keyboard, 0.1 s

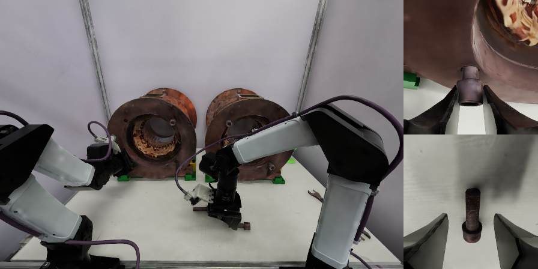R 102 465 400, -7 100 1, 10 -1 100, 45. L -308 393 618, 6 25 97, 92 -38 5, 21. Camera 500, 0 37 93, 100 0 0

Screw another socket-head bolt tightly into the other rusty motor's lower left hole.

R> d1 f5 x1 L> x21
